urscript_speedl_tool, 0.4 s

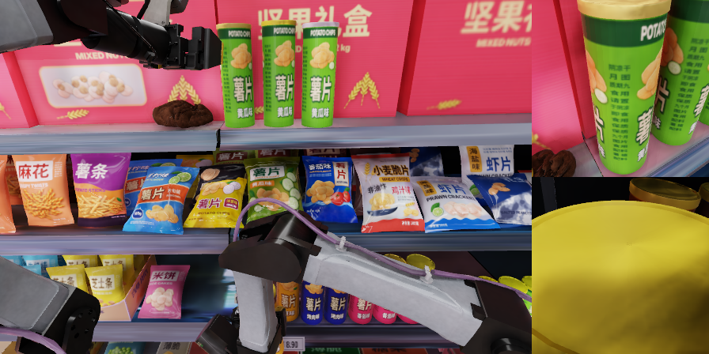R -23 594 530, 24 21 95, 97 -13 -22, 69. L -127 1 569, 51 21 83, 85 0 -53, 92. Camera 427, -1 40 92, 100 3 0

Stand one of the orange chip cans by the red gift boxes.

speedl(in_tool([0.196, 0.113, -0.047, 0.12, 0.03, -0.02]), a=5) # right
rq_move(87) # right
speedl(in_tool([0.000, 0.000, 0.000, 0.00, 0.00, 0.00]), a=5) # left
rq_move(0) # left
